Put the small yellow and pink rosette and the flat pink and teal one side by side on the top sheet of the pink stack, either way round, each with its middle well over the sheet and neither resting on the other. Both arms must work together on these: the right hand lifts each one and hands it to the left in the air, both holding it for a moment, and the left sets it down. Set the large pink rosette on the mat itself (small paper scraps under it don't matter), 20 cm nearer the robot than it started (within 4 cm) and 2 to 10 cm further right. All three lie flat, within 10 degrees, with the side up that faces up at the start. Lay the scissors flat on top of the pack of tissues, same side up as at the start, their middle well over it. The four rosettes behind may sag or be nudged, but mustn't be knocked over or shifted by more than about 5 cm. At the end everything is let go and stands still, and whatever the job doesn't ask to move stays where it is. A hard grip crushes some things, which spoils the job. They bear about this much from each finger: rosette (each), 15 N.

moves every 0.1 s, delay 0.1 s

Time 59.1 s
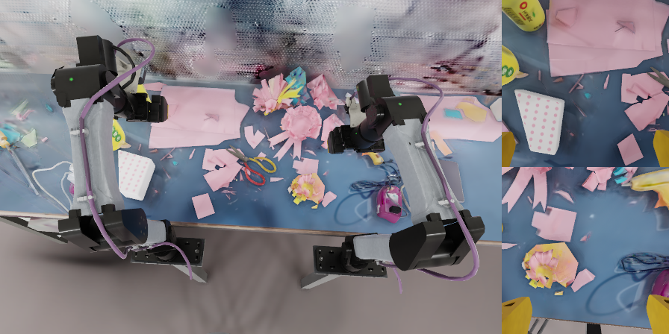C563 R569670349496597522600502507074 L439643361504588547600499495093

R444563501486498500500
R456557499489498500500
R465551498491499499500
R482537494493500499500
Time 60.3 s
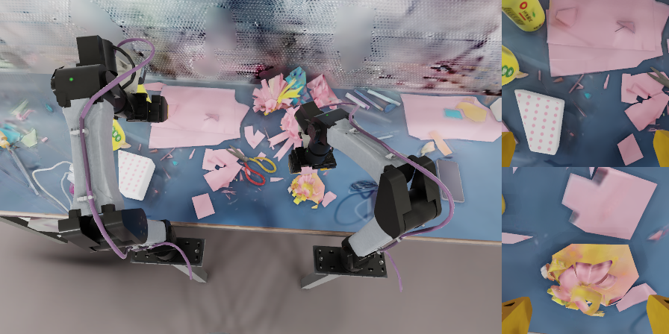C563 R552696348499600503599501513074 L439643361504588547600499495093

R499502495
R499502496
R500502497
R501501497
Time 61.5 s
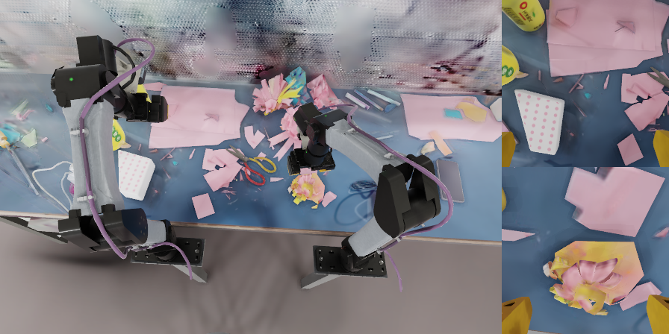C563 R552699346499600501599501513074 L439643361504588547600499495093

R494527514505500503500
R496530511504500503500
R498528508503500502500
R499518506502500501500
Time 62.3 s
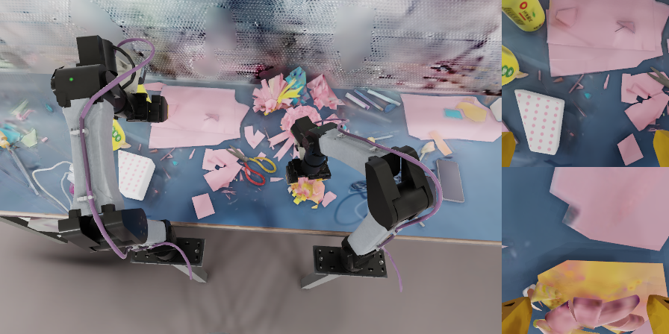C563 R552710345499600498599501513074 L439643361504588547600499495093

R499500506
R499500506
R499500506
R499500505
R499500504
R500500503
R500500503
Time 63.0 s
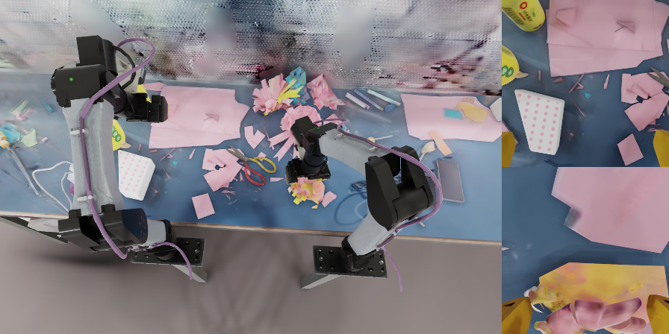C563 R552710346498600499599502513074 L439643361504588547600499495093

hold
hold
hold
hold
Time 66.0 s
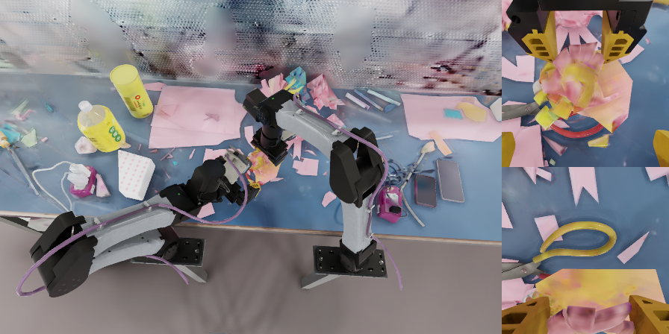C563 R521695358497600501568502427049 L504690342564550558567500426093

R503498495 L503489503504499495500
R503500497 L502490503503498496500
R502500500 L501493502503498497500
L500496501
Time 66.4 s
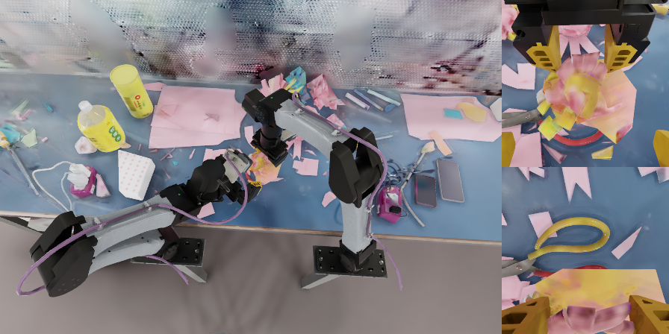C563 R521695357499600499568500427049 L505688342565547560568500426093

L500498500
hold
hold
hold
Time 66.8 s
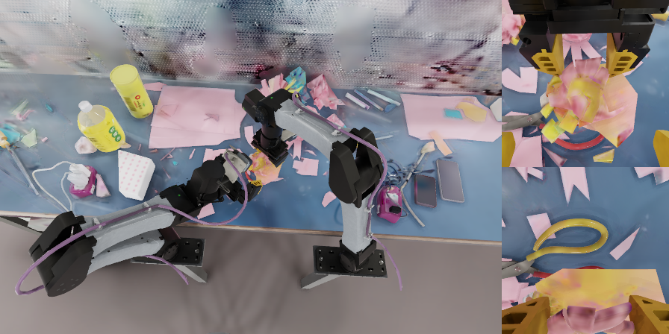C563 R521695357500600499568500427049 L505687342565545561568500427093

hold
L504495505502500497500
L508488510505498494500
L514489516506497493500
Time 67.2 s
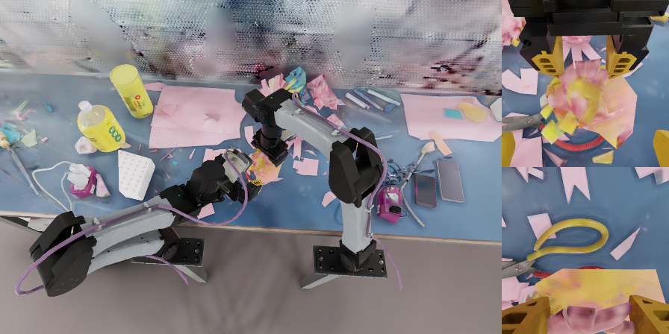C563 R521695357500600499568500427049 L506685344566541563569500428093

L518495520505496494500
L521504522503497496500
L523508522502498497500
L521506520501499498500
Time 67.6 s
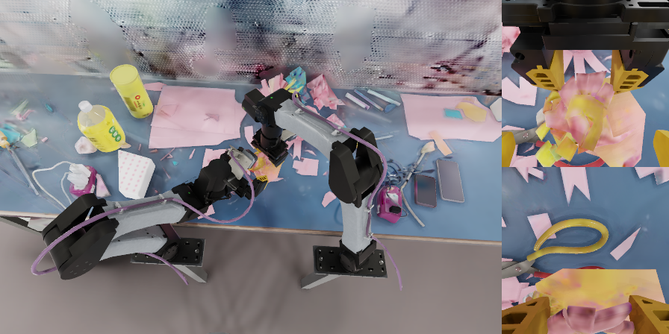C563 R521695357500600499568500427049 L510691348564542564571500429093

L520503519501499499500
L517497516501500499500
L513497513500500499500
L509497510
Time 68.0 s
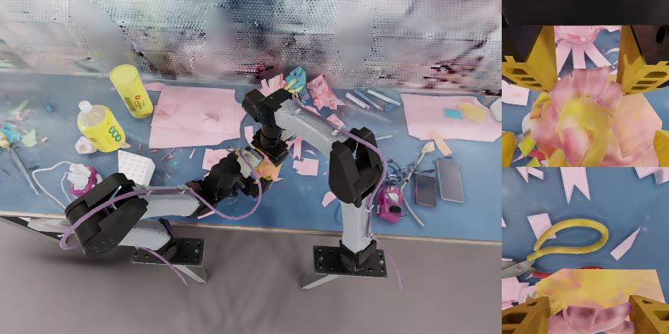C563 R521695357500600499568500427049 L514695350563544564571500430093

L507496508
L507495507
L507494507
L507494507
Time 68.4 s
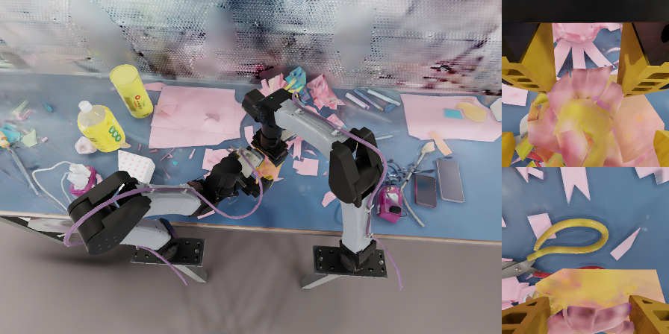C563 R521695357500600499568500427049 L514695351563545564571500430093

L507494507
L507495505
L504498502
hold
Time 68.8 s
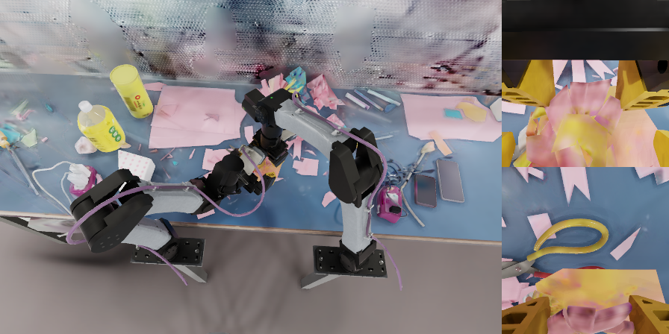C563 R521695357500600499568500427049 L516694352563544564571500430093

hold
hold
L500501500500500500460
L500500500500500500460
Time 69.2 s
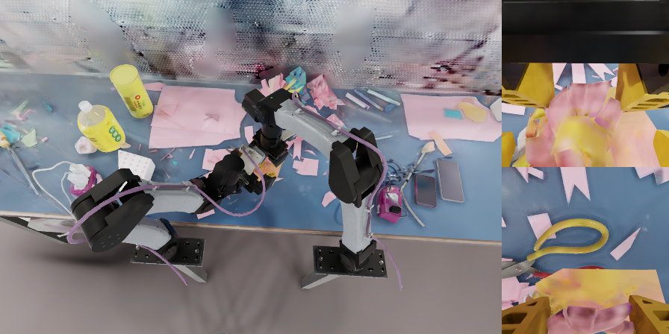C563 R521695357500600500568500427049 L516694352564544564571500429075

L500500500500500500470
L499502500500500501490
L500502499500500501495
L500502499
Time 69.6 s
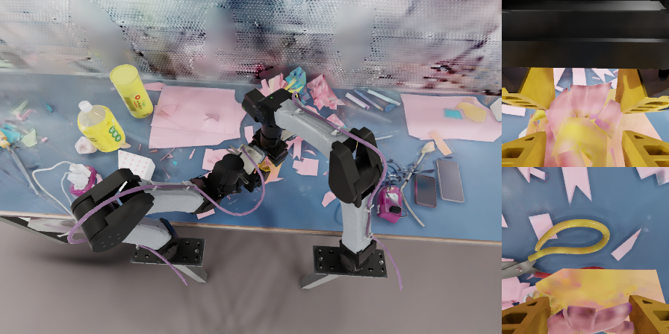C563 R521695357500600500568500427049 L516693352564543564571499430048

hold
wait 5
R500499499500500500522
R500499499500500500522
R500500499500500500513
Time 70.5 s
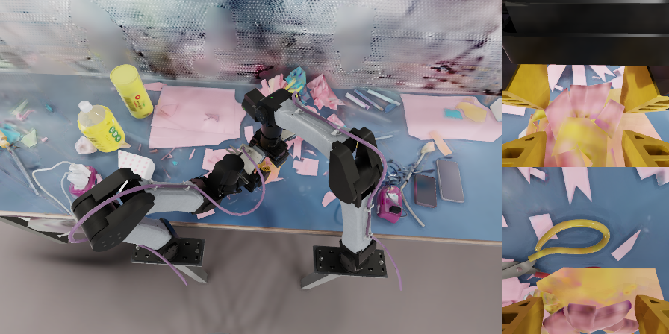C563 R521695357500600500568500427069 L516694352563544564571499430048

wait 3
R505495495498499498500
R510490492496499496500
R513479499498498496500
R516470507500496496500
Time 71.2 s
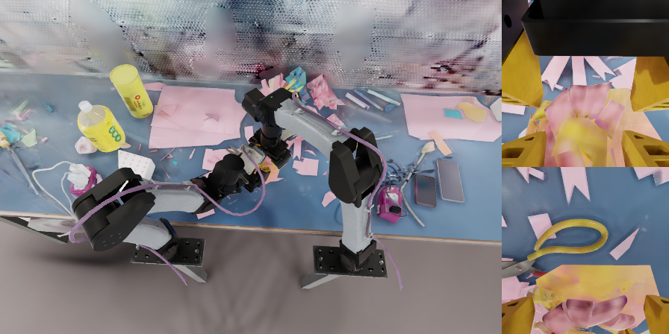C563 R521693357500600499568499427070 L516694352563544564571499430048

R517476529508493496500 L493499506500498500500
R522488549514492494500 L488498512501495500500
R527516554515491492471 L470499527501489499500
R526536556515490491471 L456499541501483499500
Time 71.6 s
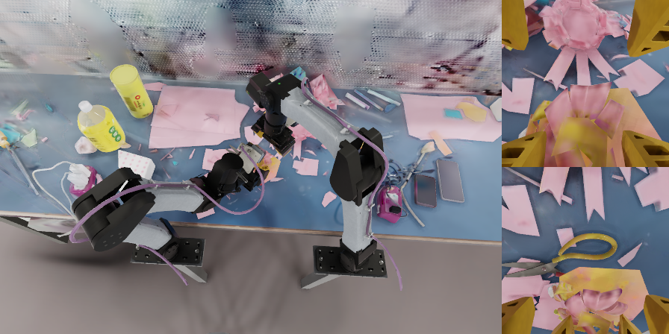C563 R527687369502599512573507431049 L511694358558544569577500436048

R523543533508492491485 L441500554501477499500
R521542511501494491500 L437501557501476499500
R513527502499496493500 L435503560501475499500
R508514503500497496500 L435501563502475499500
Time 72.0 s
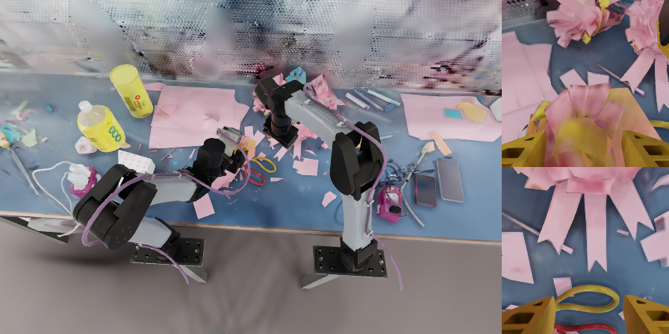C563 R532697372508599512576502435042 L491697375536546581591500459048

R505508505501498497500 L435499564502474499500
R505507505501498498500 L434500563502473499500
R505507504501499497500 L432502562501472499500
R505507504501499497500 L428505560500470500500
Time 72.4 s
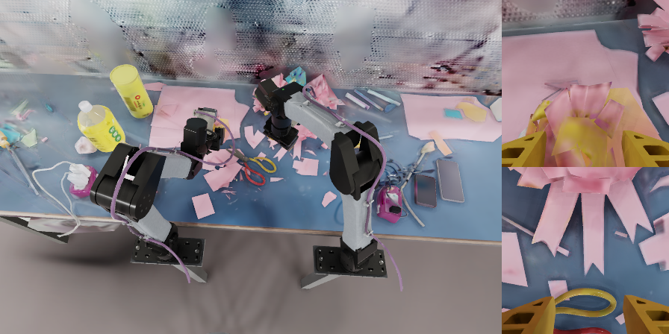C563 R532697373508599513577502436042 L470699396512547587599501485048

R505507503 L426506559500469500500
R505506502 L425509557499469499500
R504504501 L432512552499472499500
R502502500 L440514547500475498500
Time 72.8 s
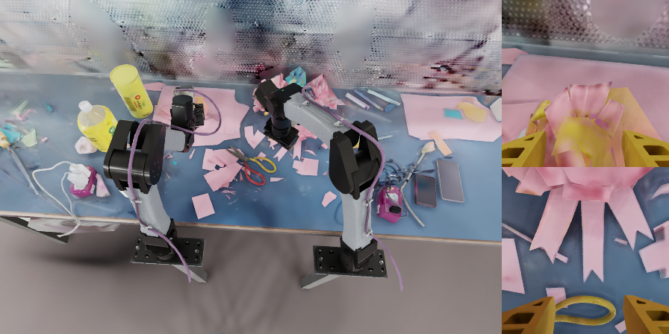C563 R533699374510599514577501436042 L447698420484544588599501517048

L459518532500482498500
L473522520500488498500
L485524507498493498500
L491522502498495499500
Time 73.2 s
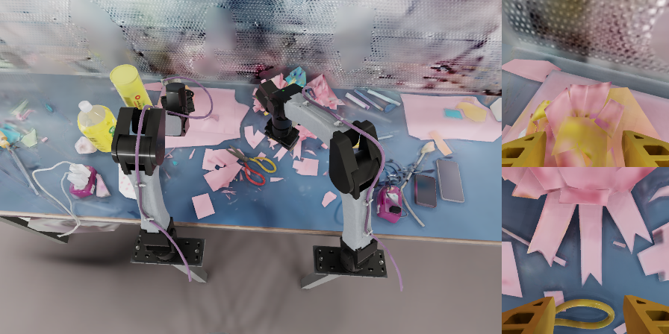C563 R534699374510598514577501436042 L440702427477545586597500526048

L492514501499496499500
L492508502501496499500
L493506502501496499500
L492506502501496499500
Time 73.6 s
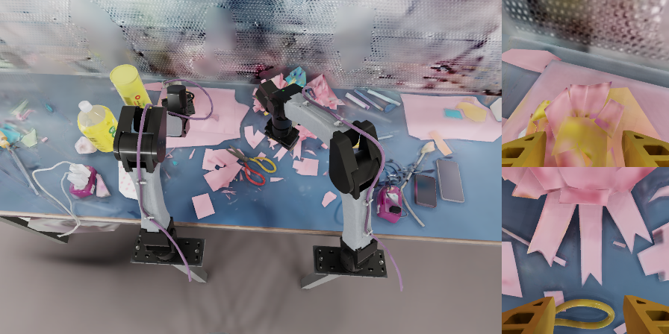C563 R534699374510599514577501436042 L440704427477546586597501526048

L492506502501496499500
L492506502501496499500
L493504502501496499500
L495501502502497499500
L498497502
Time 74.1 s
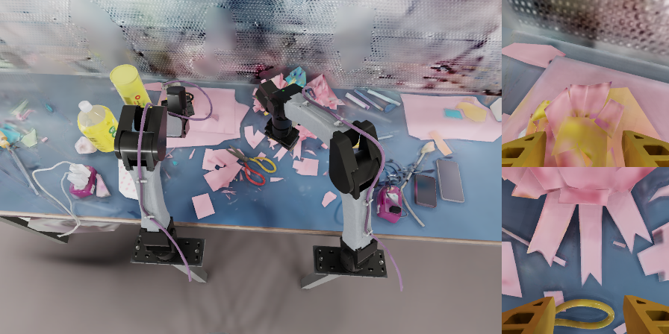C563 R534699374511599514577501436042 L438707427474547585596500529048

L499497501
hold
hold
hold
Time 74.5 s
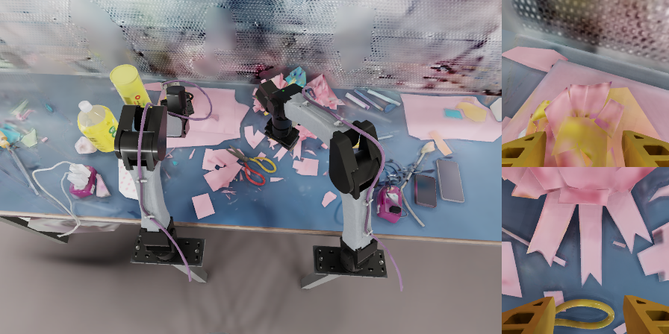C563 R534699374511599514577501436042 L438706428474545585595499530048

hold
L501501500499500500540
L501501500499500500540
L501501500499500500528
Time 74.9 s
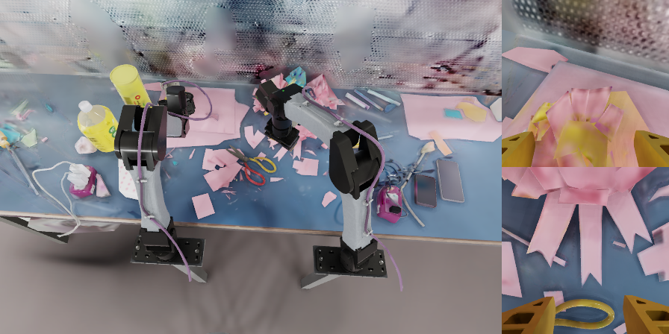C563 R534699374511599514577501436042 L438705428474545585595499530086

L501502499499500500507
L501502499
L501502499
L501502499
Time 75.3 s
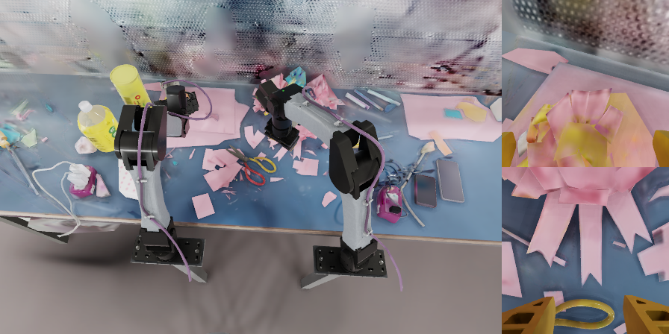C563 R534699374511599514577501436042 L438705428474545585595499530092

L501502499
R499502504502500501500 L500504494496500500500
R498505508503500502500 L500506489493499500500
R498515512504500502500 L503503477487496500500
R499522516505500502500 L505496467483494499500
R502531515503500501500 L514480461483492498500
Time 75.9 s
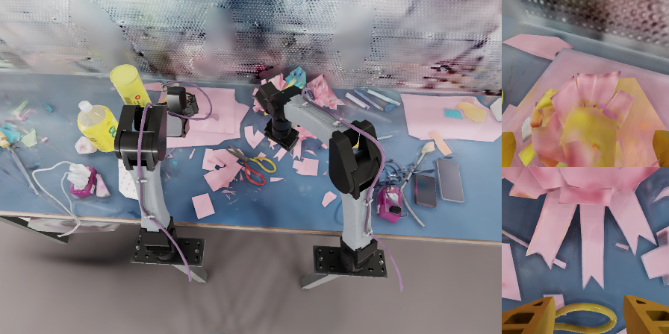C563 R533703375510598515577503436042 L437709422470555578594503534093

R505537514 L524466459484491498500
R506537510500500500500 L531456476494495496500
R506532507499500499500 L531452492502498495500
R505522505499500499500 L517466496504498496500
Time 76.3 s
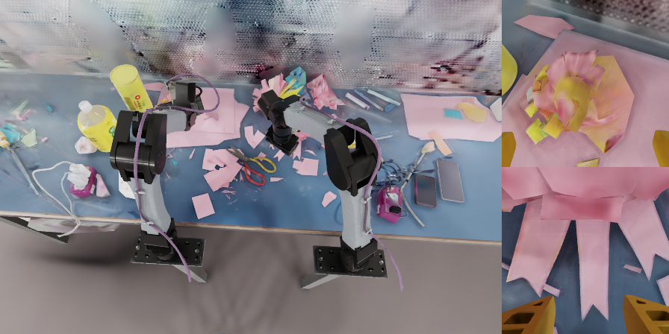C563 R536713375511598514577501436042 L446699417470561573593502537093

R504515502499499499500 L506479495502498498500
R504510502 L501486493
R503507502 L501486494
R502506503 L502484496
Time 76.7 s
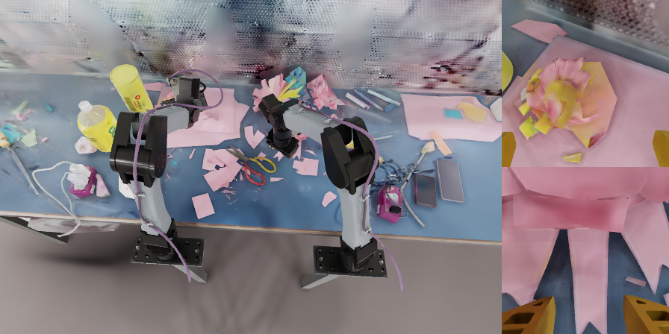C563 R536715375511598513577500436042 L447698417469561573592500539093

R502505503 L502484496
R503505503 L502484497
R503505503 L502487498
R502505502 L502495499
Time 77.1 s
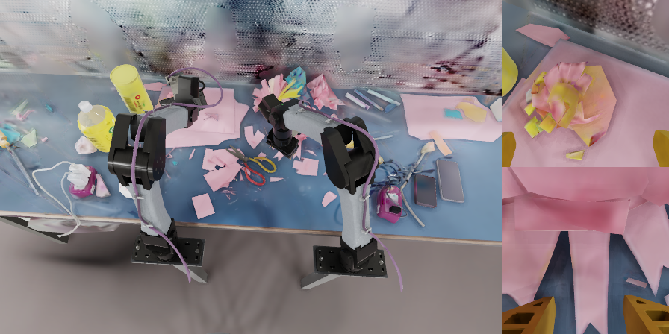C563 R536716376511598514577501436042 L447693417469559574592499539093

R501504501 L501502499
R500502501 L501504499
L500504499
L500504500
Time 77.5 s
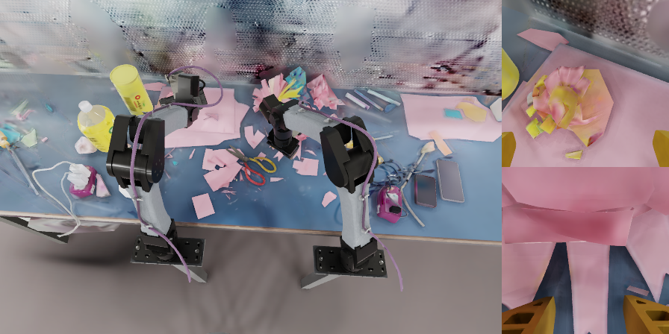C563 R537717376511599513577500436042 L447693416469559574592499539093

L500503500
L500503500
L500503500
L500503500
L500503500
L500503500
R500499501500501500480 L500503500
R500499500500501500480 L500503500
R500499501500500500490 L500503500
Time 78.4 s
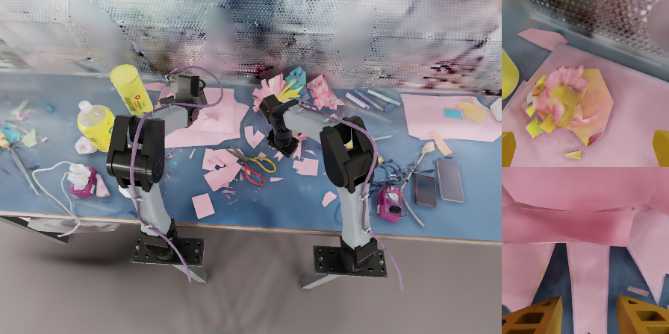C563 R537717376511599513577500436024 L447693416469559574592500539093

L500503500
L500503500
L500503500
R502494496498501499500 L502514481489496499463
R505490492496501498500 L504526463479492498463
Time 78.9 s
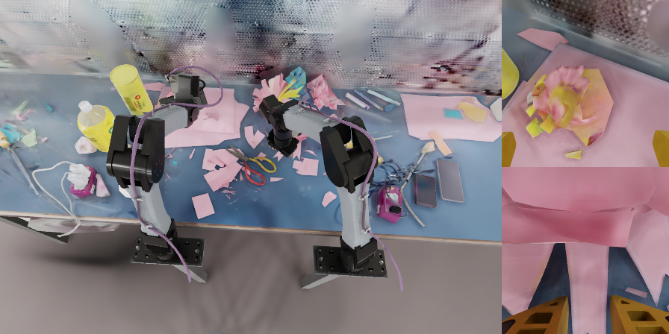C563 R537717376511599513577500436024 L447693416469560573592500539076

R505478490496501498500 L518528441469486495479
R505468489497501498500 L530520428465482493500
R503461480500501500500 L546506425465478489500
R502457472504502502500 L553502422465475486500
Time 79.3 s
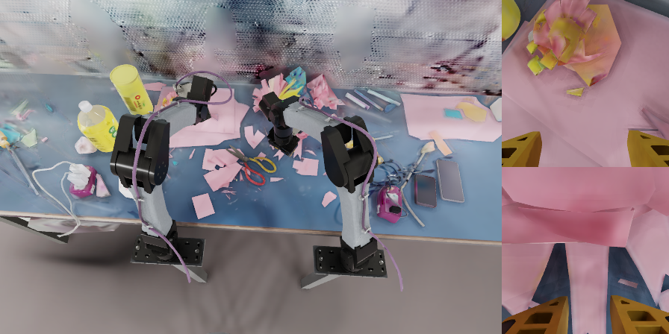C563 R537713375512599511577497436024 L459698401468580551588505548056

R506461449506502504500 L559504425466473482500
R510469430506502504500 L563510426466473478500
R513486418505501504500 L567513429467474475500
R514499420506501505500 L571510433469475474500
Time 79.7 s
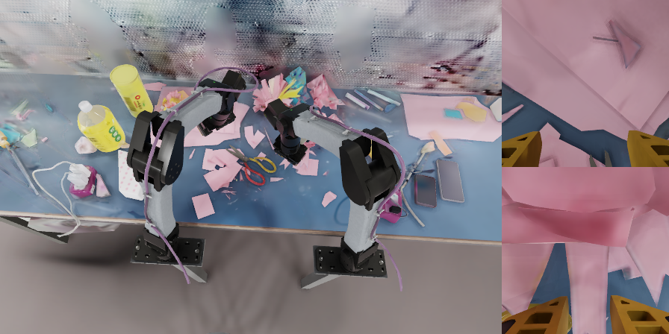C563 R541706355512599512577499436024 L481697386479594526578501563056

R515510430506501505500 L565508442473478476500
R514516439506501505500 L559506451477481478500
R508518460506501505500 L538506463482487486500
R504519474505501504500 L522505473487492492500
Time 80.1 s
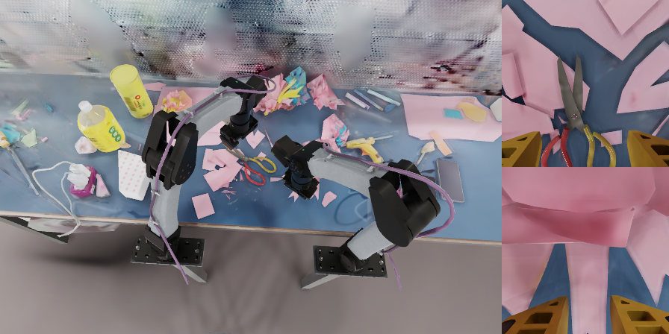C563 R548712332511599512577499437024 L501698374498600508567495574056

R502513487503501502500 L509504481490495497500
R502508492502500501500 L503504485491497499500
R500502495 L500504486491498500500
R501501495 L499504487492499500500
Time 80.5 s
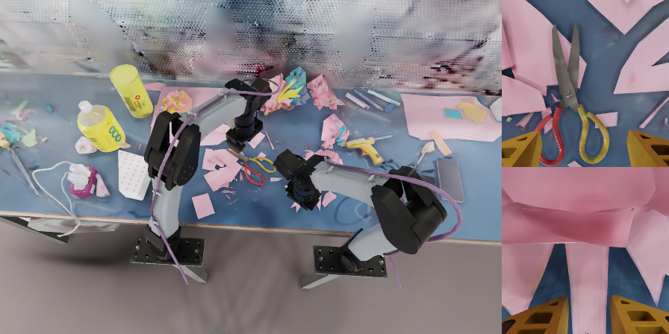C563 R549715329511599512577499436024 L503698373500600506564495577056

R501501495 L499503487492499500500
R501501495 L499503487492499501500
R501501494 L499503488493499501500
R501500494 L498502491494500501500
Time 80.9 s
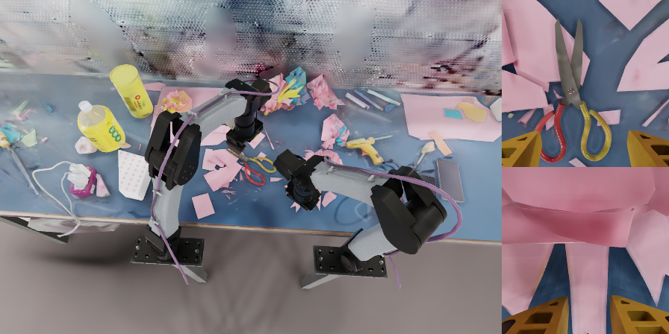C563 R549716329511599512577499436024 L503699371500600502563498577056

R501499496 L498501493496500501500
R500498497 L499499497
R499498499
R499498500
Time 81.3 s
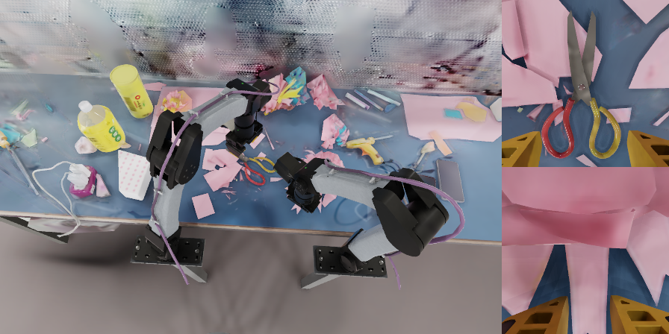C563 R549716328511598513577500436024 L502699369500600499563501577056

hold
hold
hold
hold
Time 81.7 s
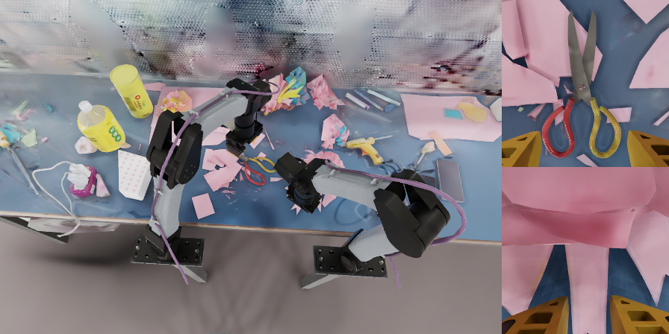C563 R549716328511598514577500436024 L502699369499600498563502577056

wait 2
R500500500500500500518
R500500500500500500518
R500500500500500500510
hold
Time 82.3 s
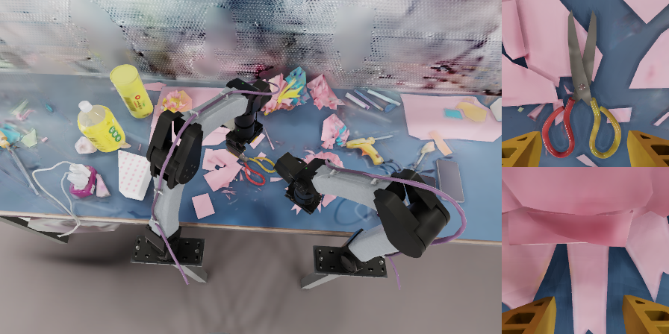C563 R549716328511598514577500436041 L502699369499600498563502577056

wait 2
R504496494498500498500 L505504505503501497500
R509491489495500496500 L509508509505501494500
R510480486494500495500 L509518510506502492500
R511469483493499494500 L507528507506502492500
R505459492495494496500 L503536502504503494500
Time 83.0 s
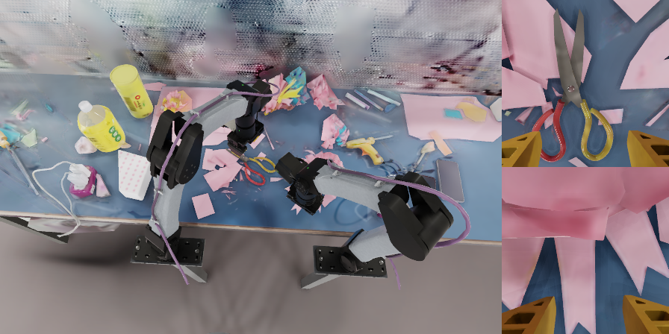C563 R550712326513599512577498437041 L504703370503600501564498577056

R502454499496489498500 L502536502504502495500
R506456518497478499500 L501531502503502496500
R510460533497468500500 L498528500501502498500
R520468554498461501500 L497523497499502499500
